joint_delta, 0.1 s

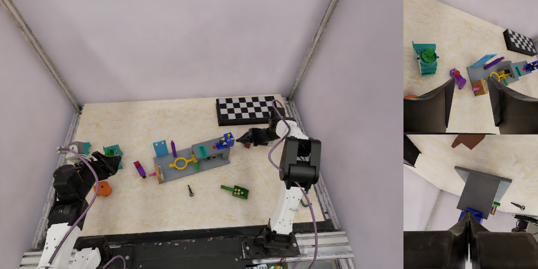R joints -11 116 83 -44 -39 76, 426 -249 101, 27 60 -75, -94 -1 -34, 0. L joints 2 40 32 -6 15 -25, 292 260 234, 94 -22 -26, -8 -88 47, 58. Camera -131 -43 983, 56 -3 -83, -6 -100 0

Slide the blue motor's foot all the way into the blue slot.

R519467467538504530500 L500500500500500500501
